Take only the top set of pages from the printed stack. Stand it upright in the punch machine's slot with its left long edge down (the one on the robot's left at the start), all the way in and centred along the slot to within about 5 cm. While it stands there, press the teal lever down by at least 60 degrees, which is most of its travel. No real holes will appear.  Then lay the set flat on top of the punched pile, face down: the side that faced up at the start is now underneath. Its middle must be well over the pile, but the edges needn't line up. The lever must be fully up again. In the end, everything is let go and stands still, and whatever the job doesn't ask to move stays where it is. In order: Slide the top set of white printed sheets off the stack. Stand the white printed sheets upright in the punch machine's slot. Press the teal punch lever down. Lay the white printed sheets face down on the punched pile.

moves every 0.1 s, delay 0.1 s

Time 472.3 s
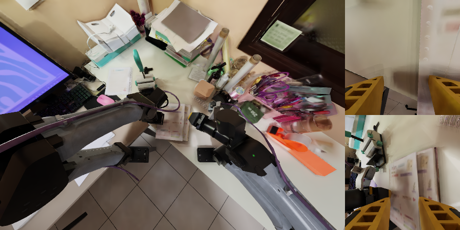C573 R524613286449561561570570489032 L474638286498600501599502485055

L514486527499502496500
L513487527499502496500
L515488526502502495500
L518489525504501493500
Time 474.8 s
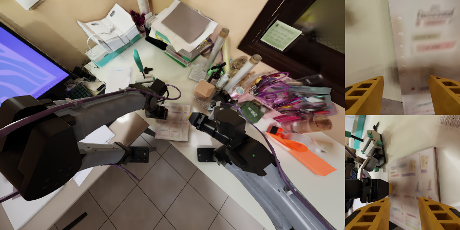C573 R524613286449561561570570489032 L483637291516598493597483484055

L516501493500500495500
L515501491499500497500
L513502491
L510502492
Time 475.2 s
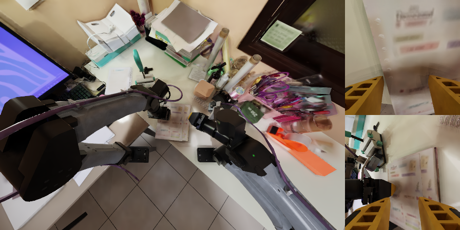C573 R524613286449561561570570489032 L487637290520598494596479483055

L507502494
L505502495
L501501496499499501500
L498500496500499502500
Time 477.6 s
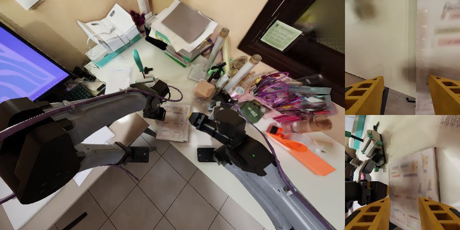C573 R524613286449561561570570489032 L477635291499600497599500483055

hold
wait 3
L499503503
L497506505
L498506505
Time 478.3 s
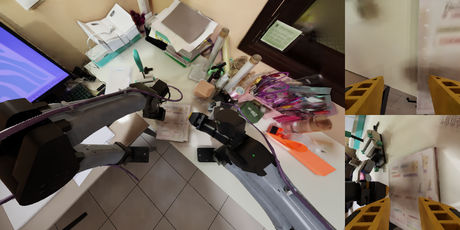C573 R524613286449561561570570489032 L476635291499600497599500484055

L499507504
L501509504
L502511503
L503512503
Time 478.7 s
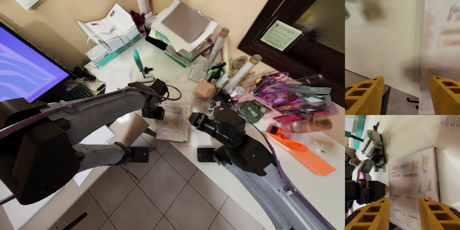C573 R524613286449561561570570489032 L476635291499600497599500483055

L504513503
L505514502
L506515501
L506516500
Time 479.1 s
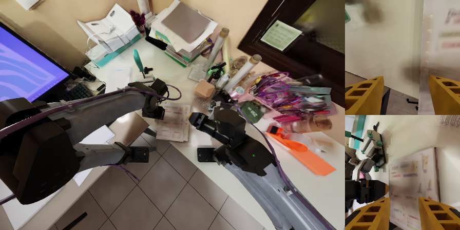C573 R524613286449561561570570489032 L476635292500600497599500483055

L505516500
L504516500
L504515499
L503514498
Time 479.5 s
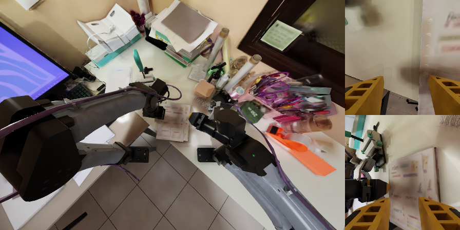C573 R524613286449561561570570489032 L476636293500600498599500483055

L503514497
L503514497
L503514497
L501512496
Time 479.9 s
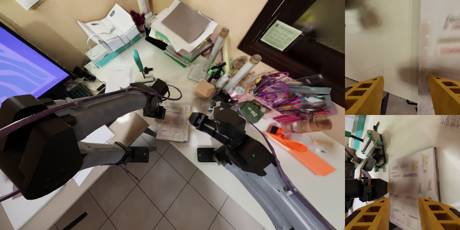C573 R524613286449561561570570489032 L477637293500600498599500483055

L500508497
L500505497
L500503498
L500502498
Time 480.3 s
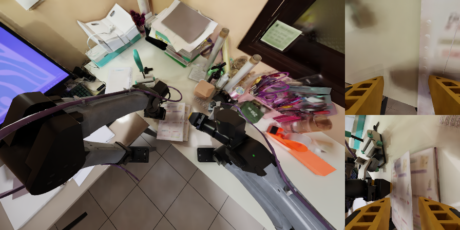C573 R524613286449561561570570489032 L477639293500600498599500484055

L500502498
L500502498
L500502498
L500501498
L500501498
L499501498
hold
R495512498
R489524496500498500500
R486530498
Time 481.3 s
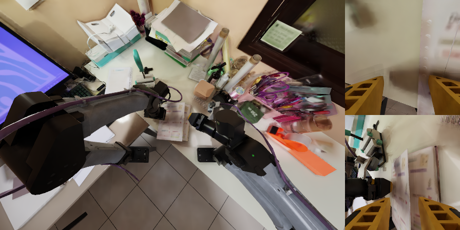C573 R522617284448563558571569490032 L477639292499600498599500484055

R486525504
R490509510505504503500
R489501513506504504500
R488498515507505504500
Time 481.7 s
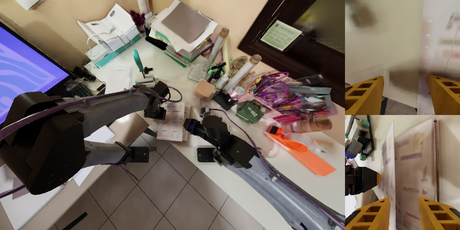C573 R519626282447565555573568489032 L477639292499600498599500484055

R490499512506504503500
R490501511505504503500
R491498513505504504500
R490498512505504503500
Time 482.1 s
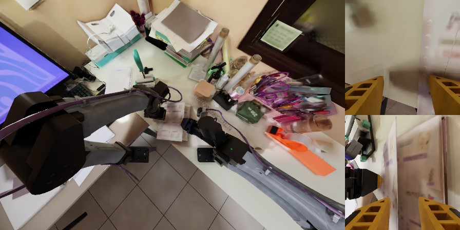C573 R515628283448565555573568489032 L477639292499600498599500484055

R493497510505503503500
R493496509505503503500
R494497509505504503500
R493499508504503502500
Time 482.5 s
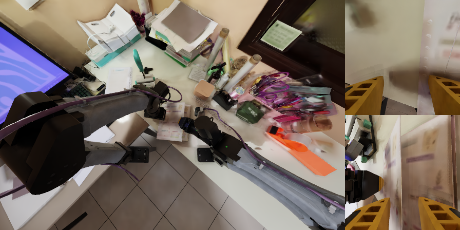C573 R513629284447564556572569490032 L477639292499600498599500484055

R493501508504503502500
R495498509504503502500
R497496508504503503500
R499494507504503503500
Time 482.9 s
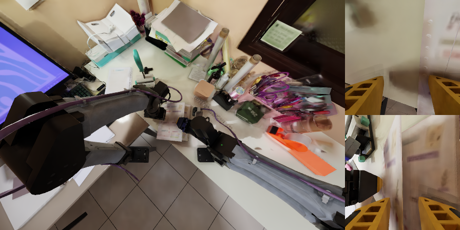C573 R511631285448565555573568489032 L477639292499600498599500484055

R500494506504503503500
R501495505504503502500
R501496505504503502500
R500496504503502501500
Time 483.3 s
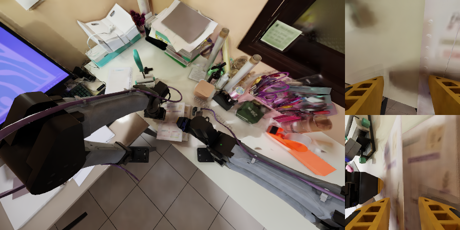C573 R511631285448564557572569489032 L477639292499600498599500484055

R500496503
R500497502
R499498501
hold
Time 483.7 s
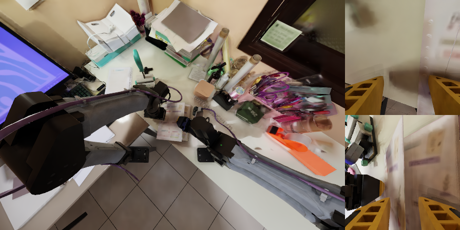C573 R511630286448562559571569490032 L477639292499600498599500484055

hold
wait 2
R498502500500500500495
R496502500500500500495
R496502500500500500490
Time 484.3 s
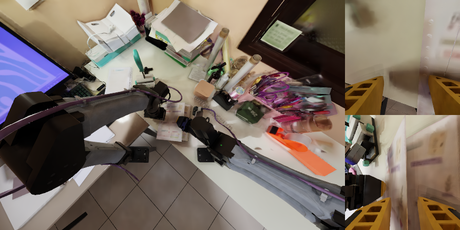C573 R510629286447561560571570491027 L477639292499600498599500484055

R498502501500500500490
R500500501500501500490
R500500501500501500491
R501501501500501500492 L500491500
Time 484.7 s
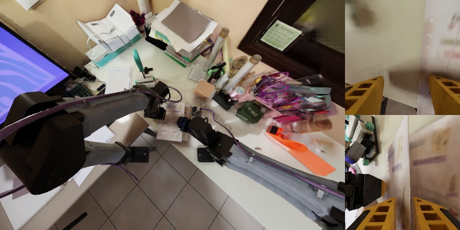C573 R510629286447561559570570490013 L477639292499600498599501484055

R502502501499500499494 L500481500
R503504499499500497495 L498471500
R505508497498499495495 L497461500
R503505496497499493495 L491450505
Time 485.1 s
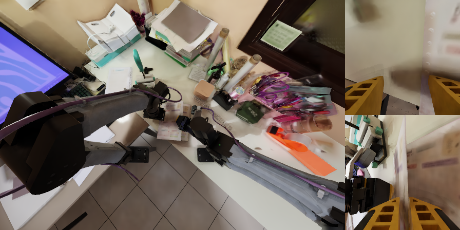C573 R507625288444554562565576493005 L475638291496600495599503484055

R501501496496499492500 L485442509503501496500
R503505494495500490500 L482446508503500497500
R503504494495500490500 L475450505503500498500
R500500495495500492500 L472452503504501498500
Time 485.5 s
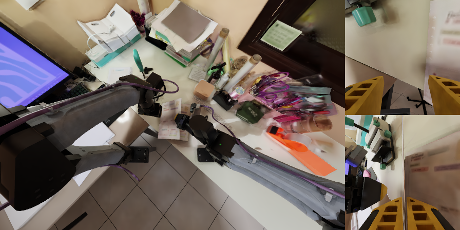C573 R505621289444554563566575493001 L471626293498600496599501484055

R498496496495500493500 L467450504505501498500
R496492496495500495500 L464450505510501498500
R494489497496500496500 L463452505513501498500
R493485497496500498500 L460455503515500498500
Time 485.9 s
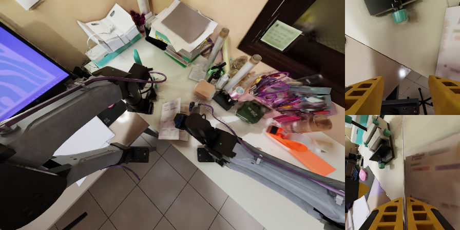C573 R505619288448559561571570492001 L461617295501600502599500487055

R494488498 L471465502511501499500
R494481499 L471468501512501500500
R494474499 L468468501514501500500
R493466499499501503500 L459464503517499500500
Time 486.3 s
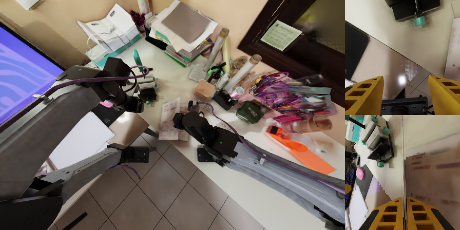C573 R504616288450564559574566490001 L449609296501599514600500491055

R493470500500501504500 L470469501515501500500
R493468502501500505500 L473472500514502500500
R493467504502498504500 L472472501515502499500
R491461505503497504500 L463467502518500498500
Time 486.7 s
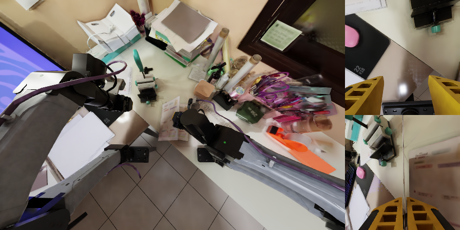C573 R504612287451566558575565490001 L440604296501597523600501494055

R491465505503497505500 L475471502515502499500
R489471507505492503500 L479469506517504499500
R487477509506488500500 L477465512520504499500
R484477510506486499500 L472461515522501500500
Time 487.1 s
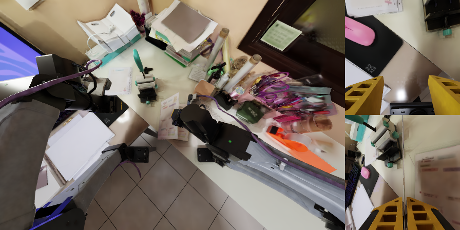C573 R503606290451565558578563495001 L429601295503595530600497499055

R479475511507482499500 L480455530526501501500
R477474511509480499500 L489450545530502503500
R479476510508481500500 L492450548529502503500
R478475510509481500500 L494451552528500503500
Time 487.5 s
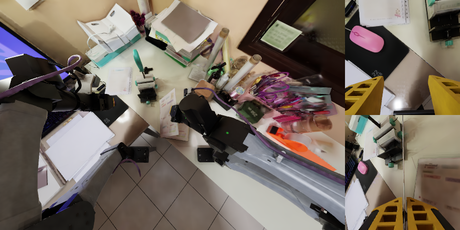C573 R500605293449567554582557507001 L426597301504591542600496498055

R477474511509480501500 L498452556527498502500
R476473512510480501500 L500451560528497501500
R480475509508484503500 L499453548525497501500
R478473510509482502500 L495456534521496502500
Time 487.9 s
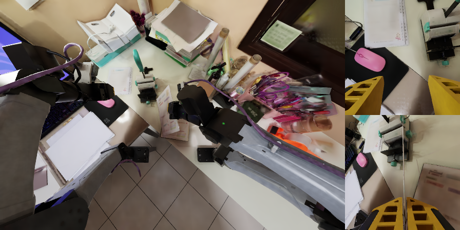C573 R497603296445568549583551522001 L427594312505585553600495498055

R476471514511479500500 L495458523518497502500
R473469518512475498500 L496461519516498503500
R473471517513473497500 L496462517515499503500
R474473515512472497500 L496463516514499503500
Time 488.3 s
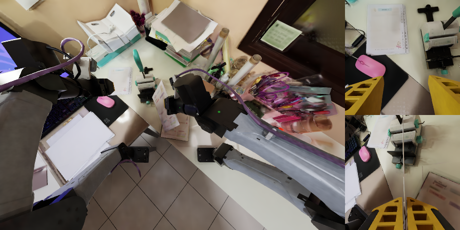C573 R492599301441568544581544540001 L426592315504582557600495500055

R474474514512471496500 L496467513513499503500
R474475514512471496500 L498477507509500502500
R475475514512471496500 L500488502505500501500
R476476513512471495500 L501493500
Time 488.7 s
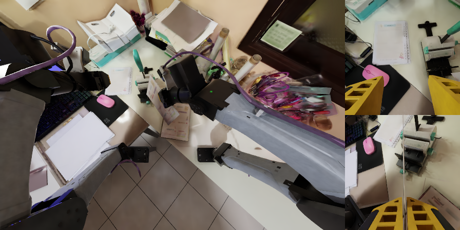C573 R486595307438570536572532562001 L425584318501576565600498501055

R477477513511471495500 L501497499
R477478513511471495500
R479479512511472495500
R479482512510472495500
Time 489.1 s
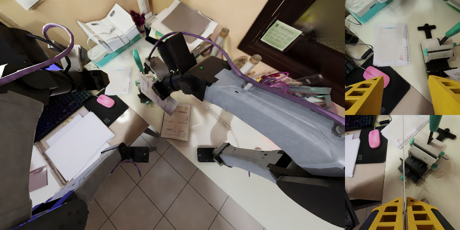C573 R480591313438573528557518580001 L425583318501575566600498501055

R480483513510472495500
R480487517509472494500
R480490519509473494500
R480493519509473494500
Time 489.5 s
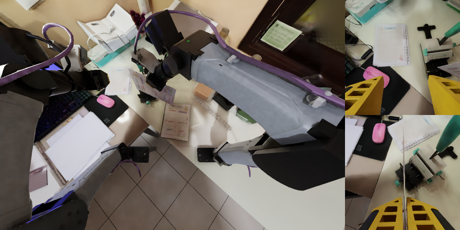C573 R474588320440577521537504593001 L425583318501575566600498501055

R481495518508472494500
R483495517507474494500
R486495515506476496500
R489497510504480497500
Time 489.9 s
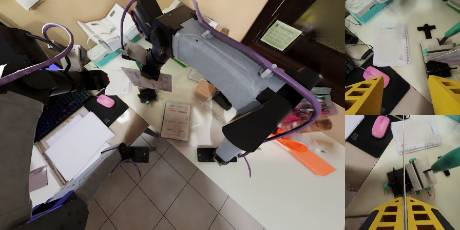C573 R468588328444581515514491599001 L425583318501575566600498501055

R493497503501485499500
R494497502500488500500
R493497502500489500500
R492496505500490501500
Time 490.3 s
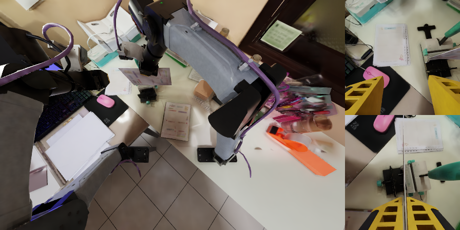C573 R467588330447584512501487599001 L425583318501575566600498501055

R491497506500490501500
R493499505499491500500
R493499505499491500500
R495500502498493501500
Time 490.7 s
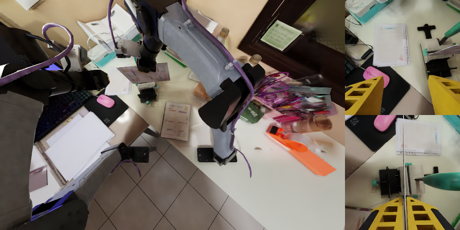C573 R464587333448585511493483598001 L425583318501575566600498501055

R497501499498495501500
R499501497497497502500
R498499499497498503500
R497498500498499503500
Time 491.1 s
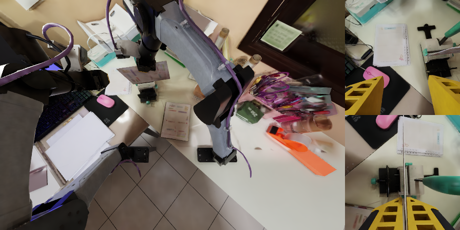C573 R464588332449586509490484598001 L425583318501575566600498501055

R497498500498499504500
R496498500498499504500
R496499500498499503500
R496499500498499503500
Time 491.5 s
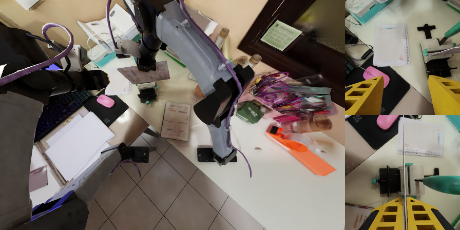C573 R464588333448585508489485598001 L425583318501575566600498501055

R497499500
hold
hold
hold
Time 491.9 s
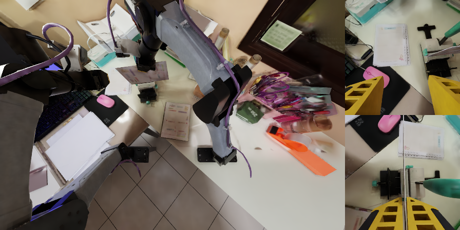C573 R463587333446584506489486598001 L425583318501575566600498501055

hold
hold
hold
hold
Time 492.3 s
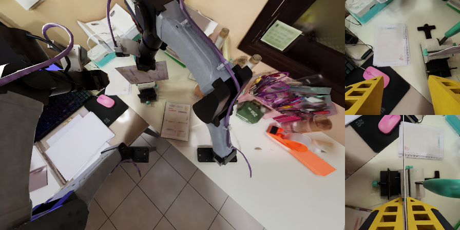C573 R463587332446584506489486598001 L425583318501575566600498501055

R498506505500499501500
R496510510500499503500
R494513514500498504500
R492513517501498506500
R491511517502498505500
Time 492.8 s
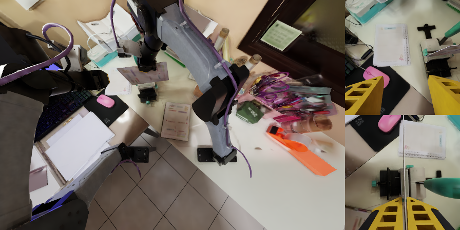C573 R463592335445583503489489599001 L425583318501575566600498501055

R490506516503498505500
R491502514503498504500
R492498512503499504500
R495498510504499503500
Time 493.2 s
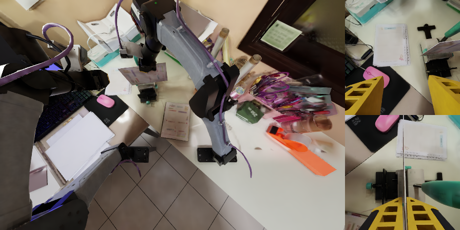C573 R461594337443582501487490599001 L425583318501575566600498501055

R497498509505500502500
R498501509505500502500
R498505509505501502500
R498507509505501502500
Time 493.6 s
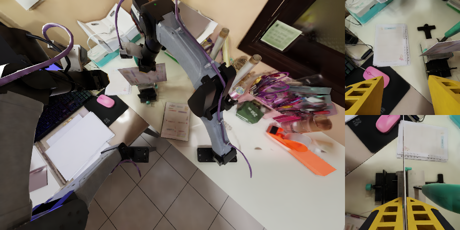C573 R461596337442582500487491599001 L425583318501575566600498501055

R499505507506501501500
R499508507505501501500
R499511508505501501500
R498512508504501500500
